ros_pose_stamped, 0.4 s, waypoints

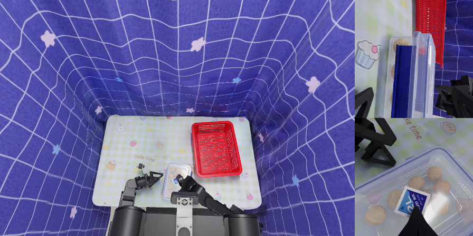R 234 29 102, 45 58 -68, 79 -61 0, 0. L 263 147 71, 35 -89 -29, 3 -30 95, 98. Camera 21 8 1299, 46 3 -89, 3 -100 -2
right_pose: {position: {x: 0.2341, y: 0.0285, z: 0.1019}, orientation: {x: -0.823, y: -0.405, z: -0.358, w: 0.176}}
right_gripper: {position: 0.0000}
left_pose: {position: {x: 0.2631, y: 0.1468, z: 0.0707}, orientation: {x: 0.794, y: 0.117, z: 0.134, w: 0.581}}
left_gripper: {position: 0.0983}

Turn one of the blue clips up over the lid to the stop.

left_pose: {position: {x: 0.2581, y: 0.1422, z: 0.0755}, orientation: {x: 0.787, y: 0.119, z: 0.136, w: 0.590}}
left_gripper: {position: 0.0999}
